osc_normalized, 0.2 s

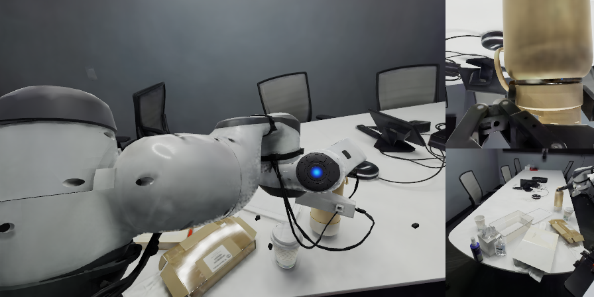R 754 -465 242, 86 2 -52, -2 100 0, 68. Camera 118 -520 653, 72 51 -47, 52 -85 -12

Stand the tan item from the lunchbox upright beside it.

[0.000, 0.000, 0.000, 0.000, 0.000, 0.000, 0.35]
